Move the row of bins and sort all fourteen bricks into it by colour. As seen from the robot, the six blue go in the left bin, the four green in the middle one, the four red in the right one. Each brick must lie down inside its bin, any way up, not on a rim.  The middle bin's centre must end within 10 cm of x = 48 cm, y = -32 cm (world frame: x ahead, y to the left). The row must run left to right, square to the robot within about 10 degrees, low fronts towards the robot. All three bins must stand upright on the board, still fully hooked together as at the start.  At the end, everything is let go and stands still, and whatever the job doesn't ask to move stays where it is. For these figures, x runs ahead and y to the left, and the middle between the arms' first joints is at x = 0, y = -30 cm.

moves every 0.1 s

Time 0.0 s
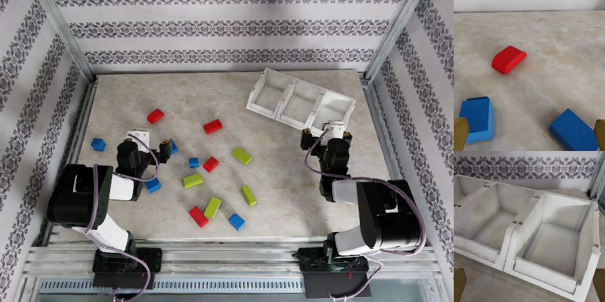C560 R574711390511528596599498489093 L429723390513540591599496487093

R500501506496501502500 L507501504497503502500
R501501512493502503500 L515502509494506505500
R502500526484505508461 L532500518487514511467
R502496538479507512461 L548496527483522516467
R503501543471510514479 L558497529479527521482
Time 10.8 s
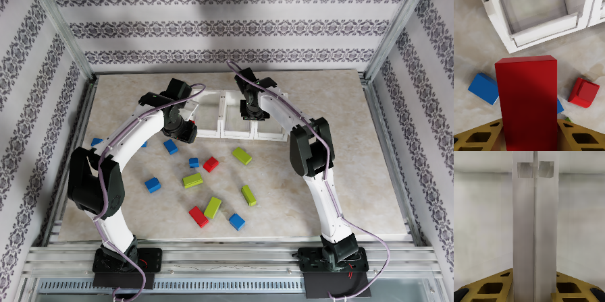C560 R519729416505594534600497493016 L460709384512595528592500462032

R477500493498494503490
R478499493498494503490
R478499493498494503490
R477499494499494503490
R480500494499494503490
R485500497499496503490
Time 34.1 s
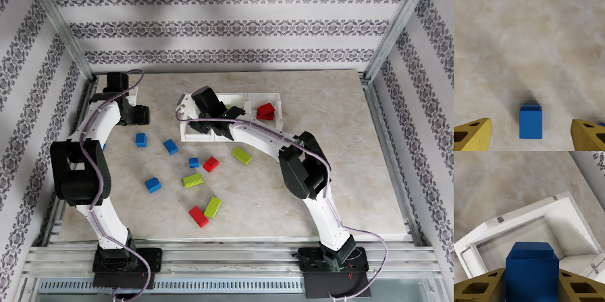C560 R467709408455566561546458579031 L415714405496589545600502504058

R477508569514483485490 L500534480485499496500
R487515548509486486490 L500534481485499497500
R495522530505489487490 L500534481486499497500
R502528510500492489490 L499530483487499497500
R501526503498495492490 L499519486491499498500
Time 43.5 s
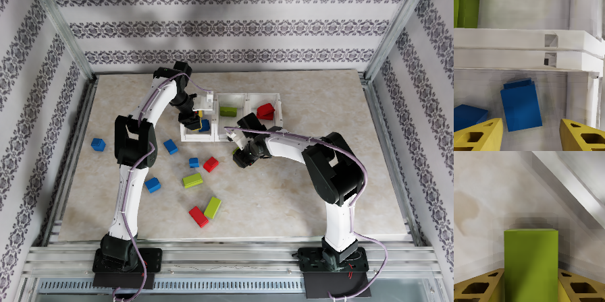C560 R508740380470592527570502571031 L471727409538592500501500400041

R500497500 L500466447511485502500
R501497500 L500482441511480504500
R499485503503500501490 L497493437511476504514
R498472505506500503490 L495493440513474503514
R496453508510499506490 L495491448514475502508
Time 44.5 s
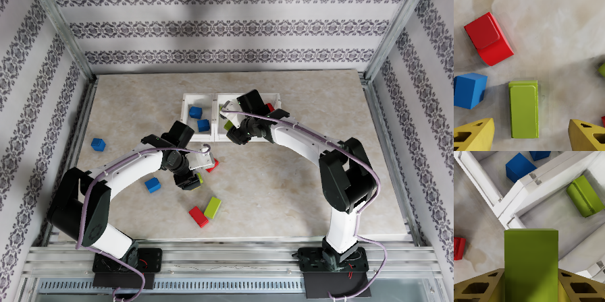C560 R499712395459579545556483581031 L468726357529595513533503406054

R485504578521464467490 L498491512510493500500
R488509574520463464490 L498490512510495500500
R495513552514469469490 L498490511509496500500
R500516535509476474490 L498490511509496500500
R506523513502486481490 L499491509507497499500
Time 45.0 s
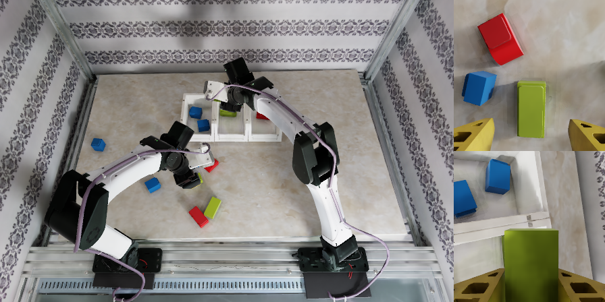C560 R492706421464577553514449585031 L467724359529594519537508407054

R507526505499492486490 L500495506505498500500
R507528501496497490490 L499499503
R506526502496499493490
R504524503497500495490
R504524504497501496490
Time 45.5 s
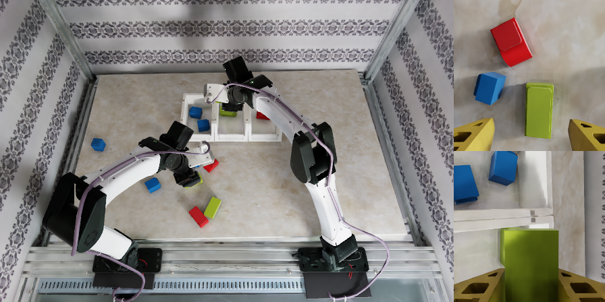C560 R493708421466579551506448585031 L467723360528593523538511408054

R503521504497501497490
R503514503498501498490
R502504502
R501496502
R499494501
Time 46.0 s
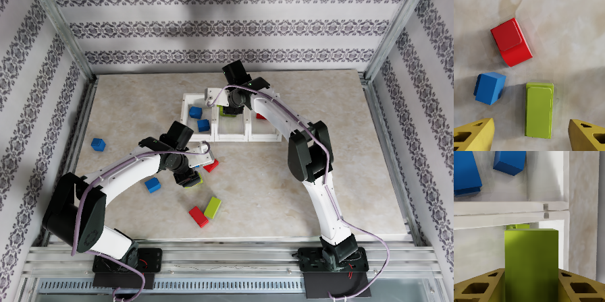C560 R494714421469582549505450587031 L467723360528593523538511408054

R499495500
R499497500
R499497500
R500497500
R499497500
R500497500
R499497500
R499497500
R499497500
R500497500
R500497500
R500497500
R500497500
R500497500
R504508502499501499490 L494513500500501493508
R508519505497501498490 L486526499499501487508
R509536504494501496490 L485536496496502488500
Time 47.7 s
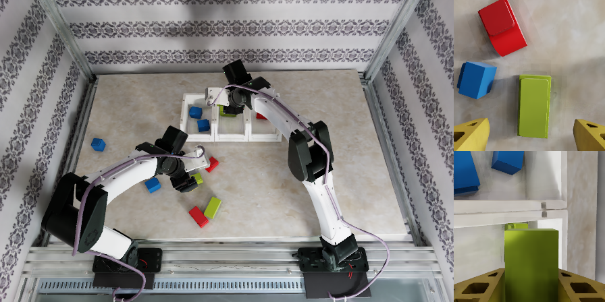C560 R495714422470582549505450587031 L462730357531593519540505409062

R508552502491501495490 L493532499496503490500
R505563499490500493490 L506520503498505493500
R503567495489499493490 L508519502497504496500
R502554494491499494490 L505516499497503498500
R502542494493499496490 L505513497496503499500
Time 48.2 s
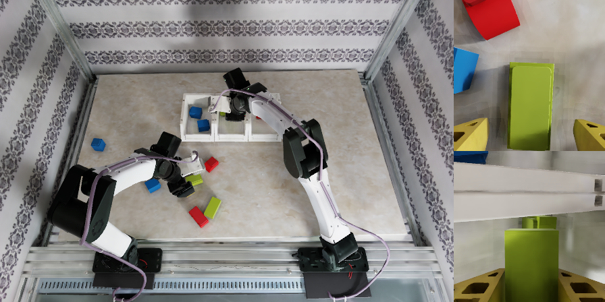C560 R497728422474587542504457590031 L462738357536592515539500408062

R499530494495499497490 L504514496496503499500
R496527493495498497490 L503515495495503500500
R496527493495498497490 L503509498497502499460
R497527493495498497490 L504502500499502498460
R499524494496499497514 L505497502501502497460
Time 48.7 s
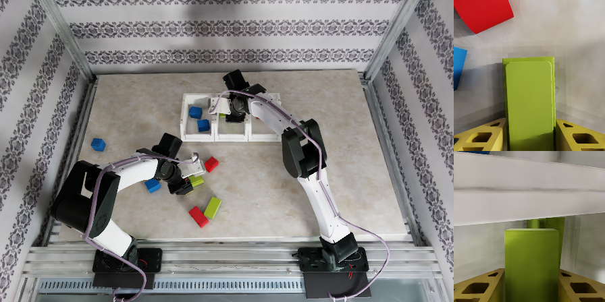C560 R497730422475588541504458591031 L462740356535593512538497408031

R499521495496499497510 L505494503503502497470
R498510496498499498509 L505494503503502497470
R497498497500499500500 L505494503502502497470
R497473497504498502500 L504495502502502497490
R496448497508498504500 L504495502502502498490
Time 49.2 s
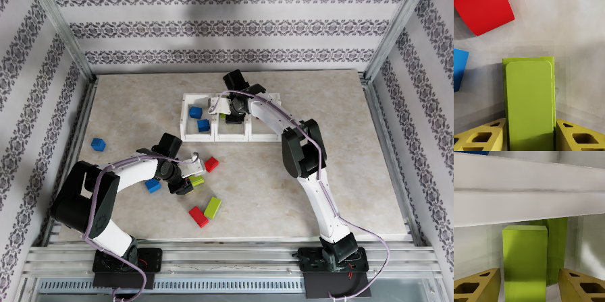C560 R497730422475587542504458591041 L462740356535593512538498408031

R500443483508496503500 L505495502502502498490
R504442469507494502500 L505495502502502498490
R511463445503490497500 L504496502502501498490
R512485430499486494500 L503496502
R515504418496483490500 L502498502
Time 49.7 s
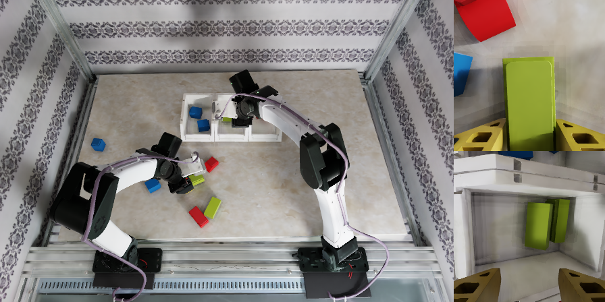C560 R503717405474588541496457590041 L462739357537592513537499407031

R515509415495482489500
R517507416496480490500
R518504417496480490500
R518504422496480491500 L502488504504501498490
R518506425495480491500 L504476509508501496490
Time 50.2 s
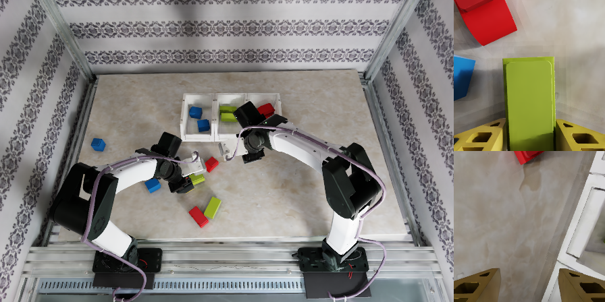C560 R509720373477593528470466589041 L463737357538591515537500407031

R517508439495483492500 L513454526516502495490
R516509452495487492500 L521438541521503494490
R512506471496492494500 L532445563519504499490
R509505480497495495500 L539458574514505504490
R508504485497496496500 L541480579508504510490
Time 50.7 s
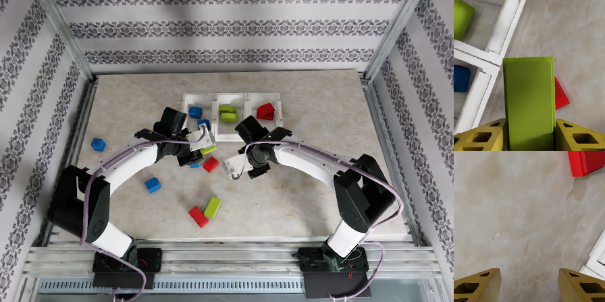C560 R511721363478595523459469586041 L474716375547581534532520407031

R508504485497497497500 L536500577503502515490
R508504485497497497500 L532506575501500517490
R508504486497498497500 L531503575501500517490
R506503488498498497500 L530501572501499516490
R503501493 L527504566500499517490
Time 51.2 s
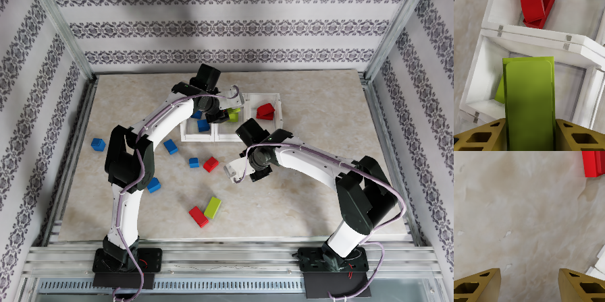C560 R513722360480596521457472586041 L495708414541582541525533409031

R502501496 L514514542497498516490
R502501499 L503524521495498515490
L490532498491497514490
L488529494492497512490
L489526494494497510490
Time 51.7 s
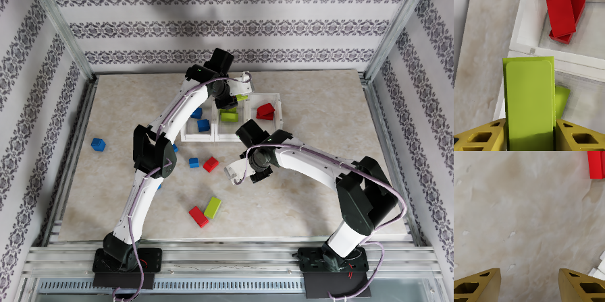C560 R513722359481596521456473585041 L500707422535585541522534409031

L492522497496498508490
L495520500497498507490
L495520500497498506490
L496518501498498505490
L497514499498499504490
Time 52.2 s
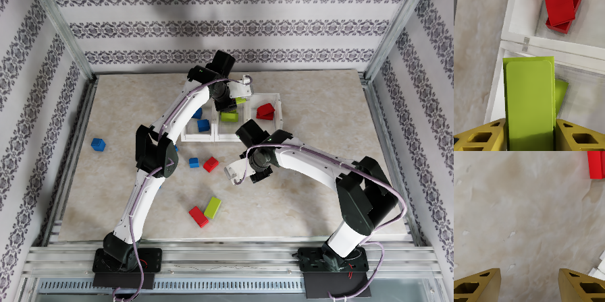C560 R513722359480596521456473585041 L499710422531587539522534408031

L498508500
L499506499
L500503500
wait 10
L501499506502500498490
L501498511504501497490
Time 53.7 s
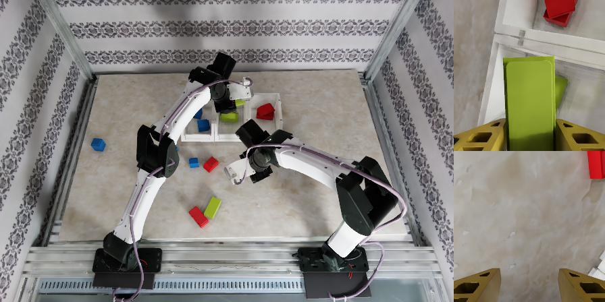C560 R513722359480596521456473585041 L498713422528588538522533408031

L501498516506501496490
L501499521508501495490
L497517519504500497490
L490532518500499498490
L489539514497498500490
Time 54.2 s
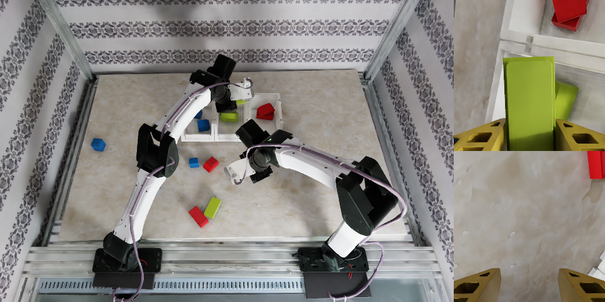C560 R513722359480596521456473585041 L499716426530586542521537409031

L489547510494498501490
L492542506494499501490
L495532504496499500490
L501513502498500499490
L506501500500501498490
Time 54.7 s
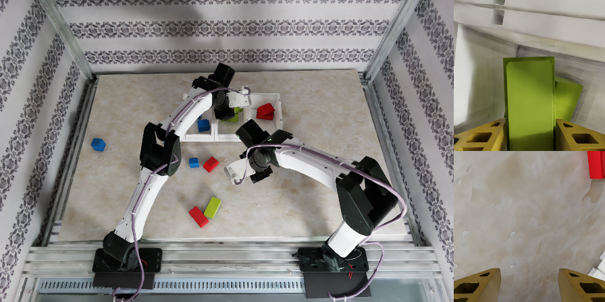C560 R513722359480596521456473585041 L497729426526589536520532407031

L505500500
L503501500
L503500501500501498514
L503500501500501498510
L503488502502501497509
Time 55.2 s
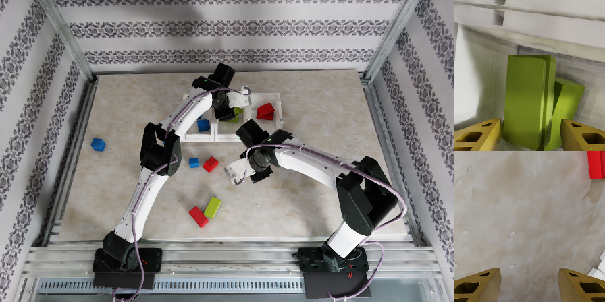C560 R513722359480596521456473585041 L497729426526589536520532407042

L504477503504501496500
L503452503508500493500
L502428503512500491500
L490423496511499489500
L478423490510498488500
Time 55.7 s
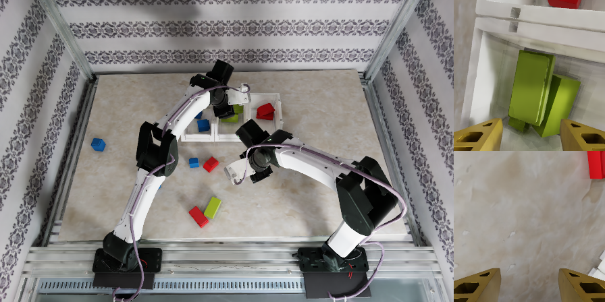C560 R513722359480596521456473585041 L496721424528588539521534408041

L458443476506495488500
L440464472503492487500
L427480468500488487537
L426484470500487486537
R490500504498497500521 L431483470501485485520
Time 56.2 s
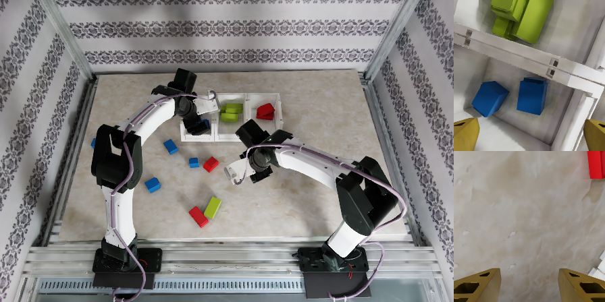C560 R513722359480596521456473585045 L469718408530588536534525409077

R480501509496494500521 L434482467502485484500
R456502521493487500512 L442494469499485486500
R436506530488481500500 L448507472496485487500
R424511530484477500500 L467513481495488490500
R423513524482474500500 L481515485495492492500
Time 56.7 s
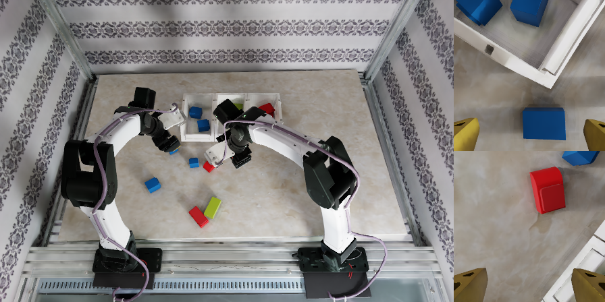C560 R497720372478597514445476580061 L446723396532588534552514416077

R441513509482478500500 L495502493499495493500
R460514497483482499500 L500494499501497494500
R484515484485488497500 L499492500502497495500
R495514482487492497500 L498492500501497496500
R500515482490495497500 L498492500501497496500
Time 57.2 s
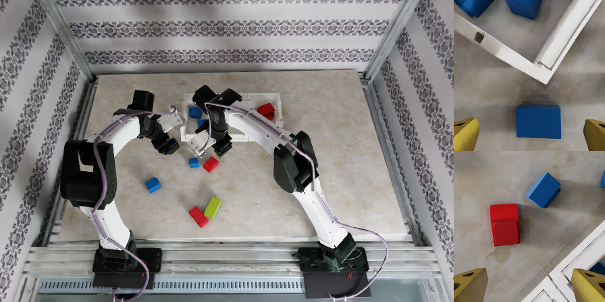C560 R480720379475597500432482571061 L446725394533588533553511416077

R498515486492496498500 L498493500501497496500
R495516490493497499500 L498493499501498496500
R494516491494498499500 L499494499502498497500
R495514493495498499500 L500494499
R497509495496499499500 L501494500
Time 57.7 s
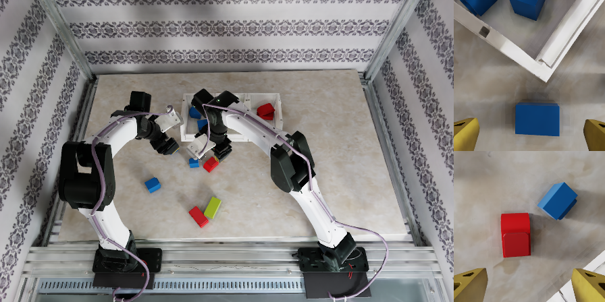C560 R480724376477597493429488570061 L445724394536587534556509418077

R498502498 L501495502
R499498500
hold
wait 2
R501512499499500498500 L498513498496500501500
R502524498497499496500 L496526497492500501500
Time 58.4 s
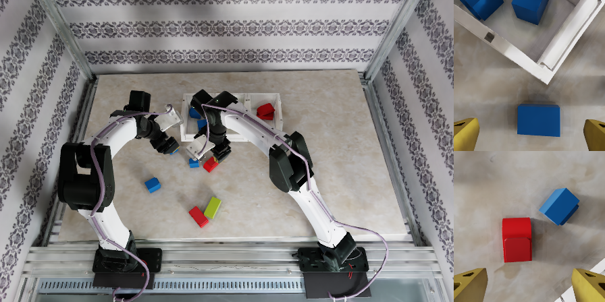C560 R479725375477597492429489570061 L445724394536587535556510418077

R503536496495499494500 L495538494489500502500
R504546494493499493500 L495550491485499502500
R504540495494499494500 L495547491486500502500
R503529496496499495500 L496538492489500502500
R502519497498499497500 L497529493491500502500
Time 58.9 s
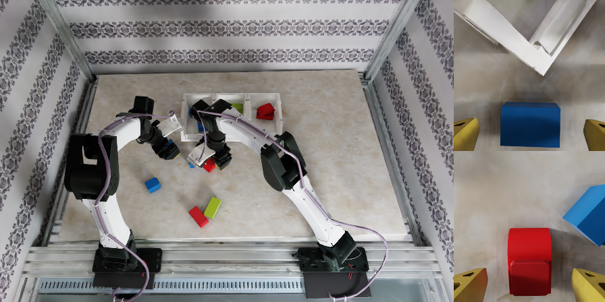C560 R481737374484598485428499570061 L444734392535590526557501418077

R501514497 L498526493492500501500
R502514497498499498500 L498529492491500501500
R502517497498499497500 L498530492491500502500
R503520497497499497500 L498522494493500501461
R503521496497499497500 L498512496496500501461
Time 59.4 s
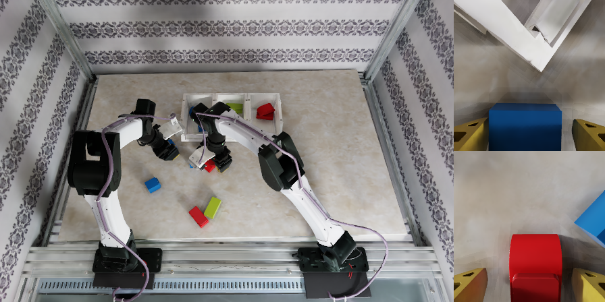C560 R481740373486597482428502569061 L444739391535591521557498418053

R501510498499499499460 L498504499498500501460
R500505499500500499460 L498500500500500501460
R500500500501500500460 L498501500500500501460
R499494501502500501469 L498501500499500501460
R499483503504500503469 L499489502503500501490
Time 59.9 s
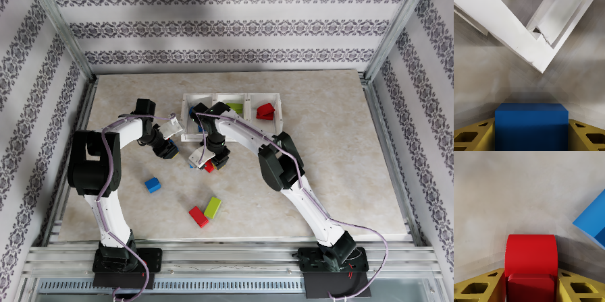C560 R481740373486597482428502569031 L444739391535591522557498418047

R497471505506500505469 L499476505506500500490
R506443515510505508490 L499450509514500500490
R515416526515510511490 L500430511520500499490
R537412540517520509490 L502439511518503501490
R559422552515530506490 L505459510512505502490
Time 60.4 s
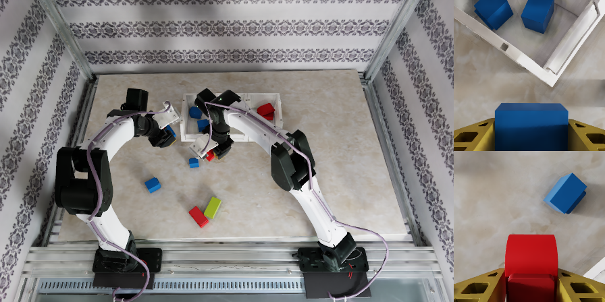C560 R485722379476597493434489574031 L445717395536584541557515419047

R577451560510537500490 L518485521508514509490
R584474563507540496490 L532495534508523515490
R584485559504541493490 L549498551511534523490
R582482555504541493490 L557505559513540530490
R574483551504538493490 L554510557512540533490
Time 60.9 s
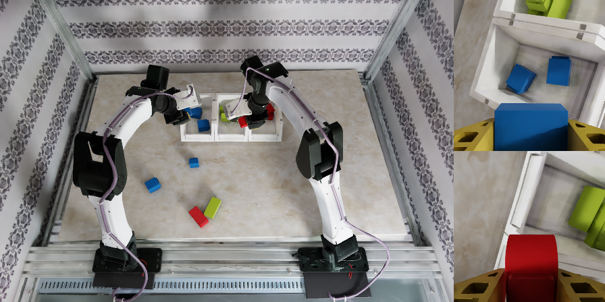C560 R515710402479597512475483595031 L463708414538581545524538411047

R569495548502535493490 L548512553512537534490
R553516532496526492490 L531516536508528529490
R540528518493519491490 L518520521504521525490
R524522505494512493490 L503526504498512519490
R515511500497508494490 L496526498496507515490
